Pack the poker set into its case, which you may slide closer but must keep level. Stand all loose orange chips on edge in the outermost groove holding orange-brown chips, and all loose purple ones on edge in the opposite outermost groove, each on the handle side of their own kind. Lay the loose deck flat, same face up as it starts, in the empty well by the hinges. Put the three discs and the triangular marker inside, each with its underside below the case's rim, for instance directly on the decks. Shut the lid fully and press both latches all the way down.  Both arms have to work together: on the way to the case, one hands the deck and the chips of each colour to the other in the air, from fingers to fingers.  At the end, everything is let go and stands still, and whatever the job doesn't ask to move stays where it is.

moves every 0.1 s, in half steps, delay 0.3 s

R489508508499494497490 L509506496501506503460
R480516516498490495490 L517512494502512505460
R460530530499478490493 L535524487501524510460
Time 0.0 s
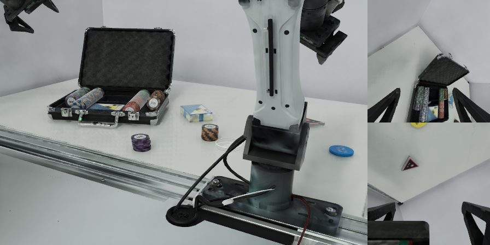C518 R563525451521567571431458559095 L396516539543557570581441498096

R444538547500468484500 L551530483504536514460
R453530547503470483500 L553526484507536513460
R455528552505470480500 L557522484509540512468
R455522555508470477500 L562520484512544511484
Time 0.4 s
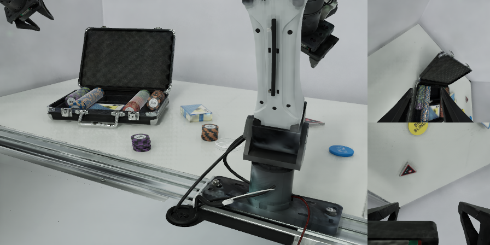C518 R557530452515569570426460555085 L398519537545560566583444495032

R456520553508472477500 L559516485510542510500
R453524556508470477500 L563520482510544510500
R453524559509468475500 L564520481512546511500
R455520555508470477500 L561516481511542509500
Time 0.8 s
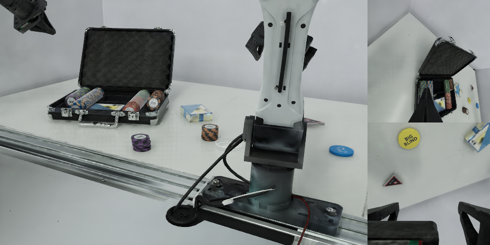C518 R550536457508570571417465544085 L404524535550563559585450482000

R451524555508468477500 L562520480510544510500
R449522558510468478500 L564520481512544511500
R454520554510470478500 L559518480511542509500
R448526556510468478500 L562518480511544509500
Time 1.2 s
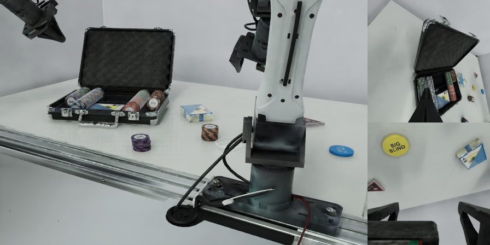C518 R541543464502571571408473529085 L412530532556567549583456465000

R445526556510466478500 L564516481511546509500
R449522554509470480500 L561512481512542507500
R445522556509468480500 L565510482512546507500
R442516562512466479500 L569502484513546505500
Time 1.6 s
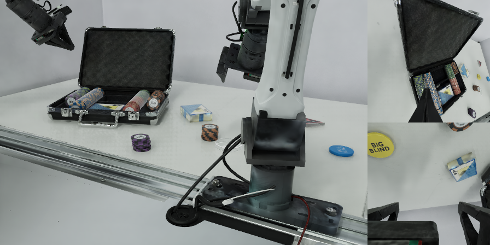C518 R534549469496571570403479516085 L418535530558570540579462452000

R448504565515468481500 L567494487512544502500
R442500571517466482500 L571492487512546502500
R439498576518464480500 L573492484513546501500
R442496571517466482500 L570492486513544501500
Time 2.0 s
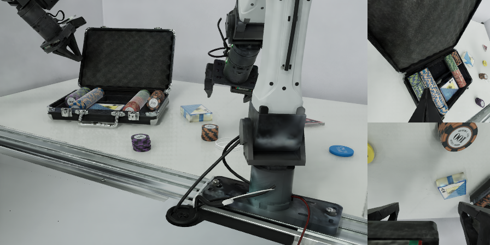C518 R525560474489575566401487498085 L425543526558576528571469437000

R444510567515468485500 L575500480511548504500
R451522562516472488500 L581506479510552506500
R462522555516480493500 L587512476511558509500
R471516548515486494500 L585520467510562510500
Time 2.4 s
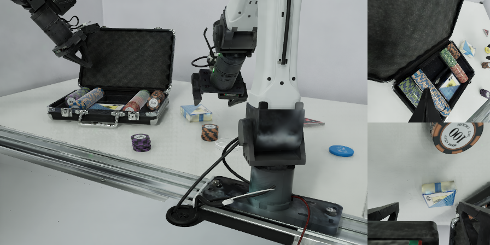C518 R518565481485575564402495483085 L432547524558579518560473424000

R477490540517490498500 L580524464509562512500
R481474538519494499500 L580524464507562513500
R483468534518494501500 L577524465507562513500
R483470530513494501500 L570524466505558512500
